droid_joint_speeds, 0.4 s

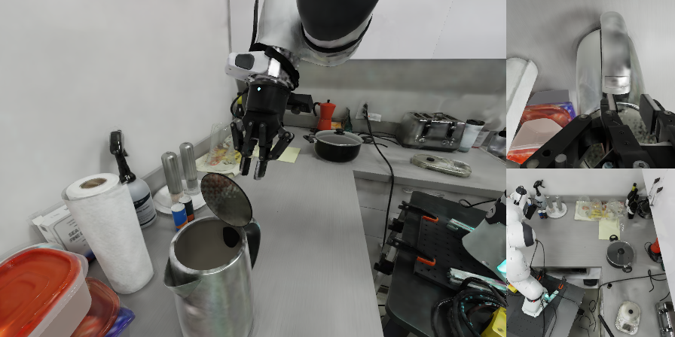R joints -17 10 50 -122 19 137 -75, 475 371 297, -5 39 -92, -100 -9 2, 29. Camera 253 641 494, 55 -68 -48, -78 -63 1

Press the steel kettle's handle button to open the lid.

[0.01, -0.08, -0.05, 0.02, 0.06, -0.09, -0.05, 0.01]
